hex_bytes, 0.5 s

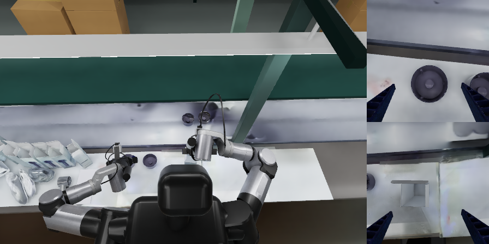R 93 1039 473, -2 93 38, 100 2 0, 103. L -331 1187 506, -13 71 70, 98 0 18, 103. Camera 1321, 1 84 54, 100 -2 0

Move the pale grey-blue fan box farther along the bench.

76F6EF83E7BF751860000800800800800800800000
